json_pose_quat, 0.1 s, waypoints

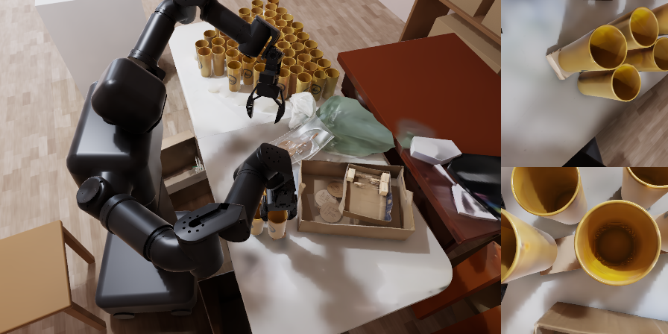R 442 -160 162, 0 1 -100, 100 1 0, 61. L 420 194 222, -19 -54 -82, -95 33 1, 86. Camera 322 -656 1154, 4 57 -82, 100 -5 1
{"right": {"position": [0.442, -0.160, 0.162], "rotation": [0.003, -0.704, -0.711, -0.001], "gripper": 0.061}, "left": {"position": [0.420, 0.194, 0.222], "rotation": [0.249, 0.554, -0.776, 0.173], "gripper": 0.086}}

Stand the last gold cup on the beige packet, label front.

{"right": {"position": [0.444, -0.148, 0.162], "rotation": [0.003, -0.732, -0.681, -0.001], "gripper": 0.048}, "left": {"rotation": [0.246, 0.550, -0.778, 0.177]}}
